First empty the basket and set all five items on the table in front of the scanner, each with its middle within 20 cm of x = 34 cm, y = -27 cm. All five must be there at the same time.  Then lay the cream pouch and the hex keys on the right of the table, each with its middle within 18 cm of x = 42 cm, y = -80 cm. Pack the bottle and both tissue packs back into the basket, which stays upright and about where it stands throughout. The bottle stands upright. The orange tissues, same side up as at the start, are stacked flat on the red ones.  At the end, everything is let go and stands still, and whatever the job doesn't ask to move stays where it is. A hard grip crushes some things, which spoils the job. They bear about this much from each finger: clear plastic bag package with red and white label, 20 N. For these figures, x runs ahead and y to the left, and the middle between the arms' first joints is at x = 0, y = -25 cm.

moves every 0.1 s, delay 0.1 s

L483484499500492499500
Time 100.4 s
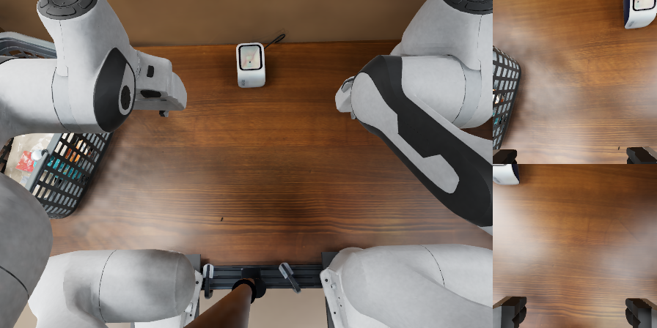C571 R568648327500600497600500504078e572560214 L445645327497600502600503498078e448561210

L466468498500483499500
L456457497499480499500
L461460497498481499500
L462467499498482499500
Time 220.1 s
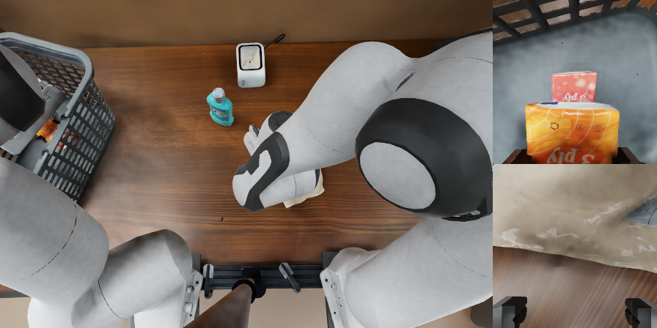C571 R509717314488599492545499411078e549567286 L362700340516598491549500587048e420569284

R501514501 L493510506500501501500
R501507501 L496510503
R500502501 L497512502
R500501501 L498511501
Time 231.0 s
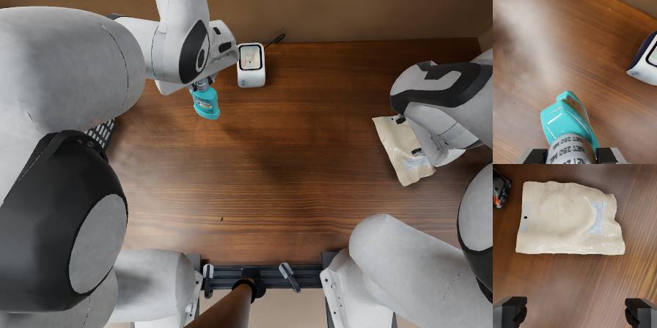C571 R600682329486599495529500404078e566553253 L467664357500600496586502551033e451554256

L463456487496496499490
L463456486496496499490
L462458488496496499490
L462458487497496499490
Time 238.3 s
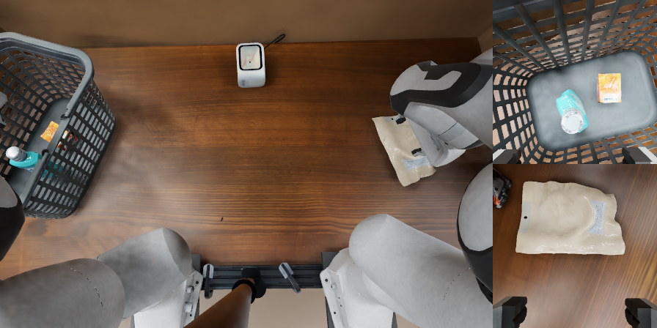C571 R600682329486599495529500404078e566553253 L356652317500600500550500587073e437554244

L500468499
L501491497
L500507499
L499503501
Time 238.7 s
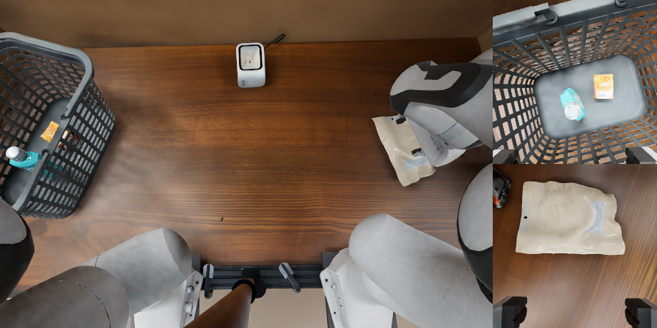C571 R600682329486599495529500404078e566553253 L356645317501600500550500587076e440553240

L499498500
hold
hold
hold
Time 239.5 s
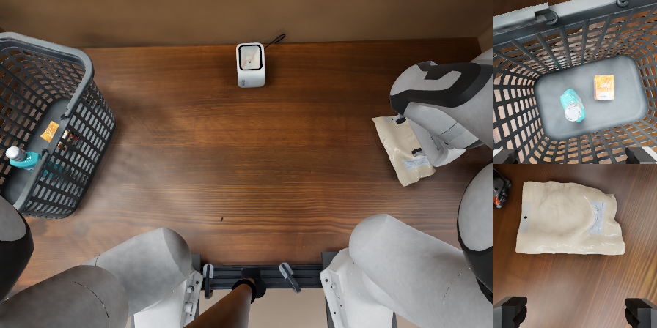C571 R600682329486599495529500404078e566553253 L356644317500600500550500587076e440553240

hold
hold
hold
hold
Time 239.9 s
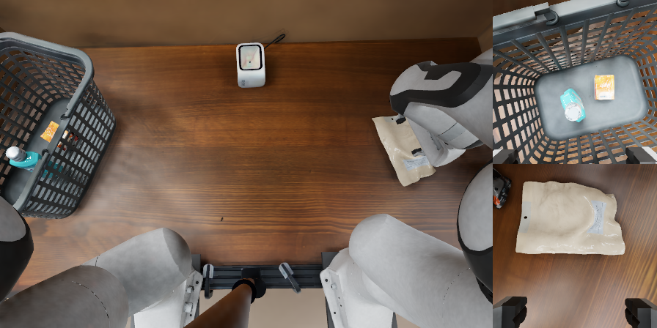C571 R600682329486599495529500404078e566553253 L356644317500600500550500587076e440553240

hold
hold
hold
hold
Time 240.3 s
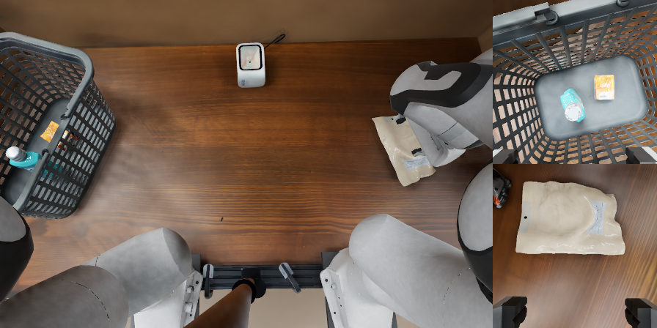C571 R600682329486599495529500404078e566553253 L356644317500600500550500587076e440553240

done
